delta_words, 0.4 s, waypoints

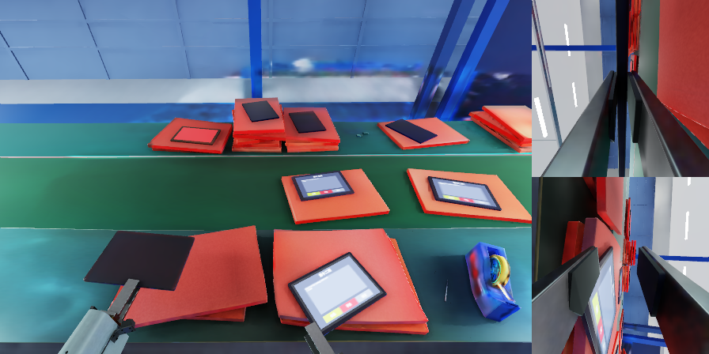R 111 708 231, -41 14 90, -5 -99 13, 38. L -345 630 317, 16 1 99, 0 100 -1, 9. Base. Camera 807, 0 64 77, 100 1 0

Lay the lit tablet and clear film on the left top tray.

R right 24 down 27 near 31 tipaway 4 cw 2 tipleft 2 close 1 L right 0 tipaway 0 close 9 B500500500
